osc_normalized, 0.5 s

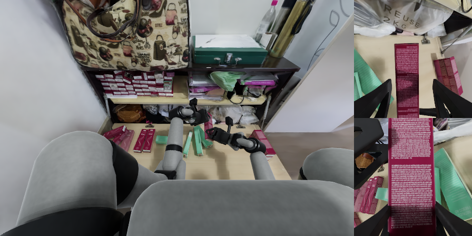R 498 -125 151, 68 55 -49, 12 -74 -67, 44. L 565 -104 196, 45 -69 -57, -22 -70 68, 50. Base. Camera 65 61 718, 70 0 -72, 0 -100 0

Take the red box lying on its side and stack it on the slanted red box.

[-0.063, -0.399, -0.024, -0.257, 0.095, -0.011, 0.14, -0.168, 0.268, -0.007, 0.173, 0.035, -0.023, -0.14, 0.000, 0.000, 0.000]
